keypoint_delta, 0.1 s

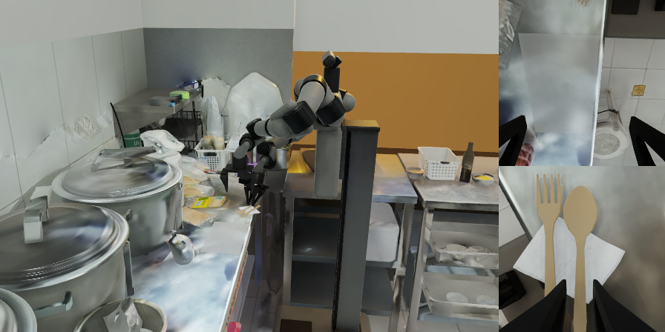R 7 809 1756, -25 91 -34, -81 -1 59, 22. L -38 665 1560, -2 100 -2, 99 1 -12, 89. Camera 833, 0 34 94, 100 0 0

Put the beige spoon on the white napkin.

R501466505503499495496499499 L500500500496500501504500499
